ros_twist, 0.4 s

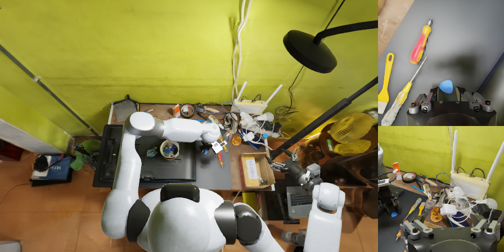R 301 -435 277, 75 33 -58, 41 -91 2, 90. L 387 -126 21, -1 0 -100, -57 82 1, 35. Camera 8 -16 1235, 41 -1 -91, 1 -100 1

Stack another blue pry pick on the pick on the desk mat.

right_twist: {linear: {x: 0.000, y: 0.000, z: 0.000}, angular: {x: 0.00, y: 0.00, z: 0.00}}
right_gripper: {position: 0.090}
left_twist: {linear: {x: -0.008, y: 0.114, z: 0.204}, angular: {x: 0.01, y: -0.05, z: 0.29}}
left_gripper: {position: 0.035}
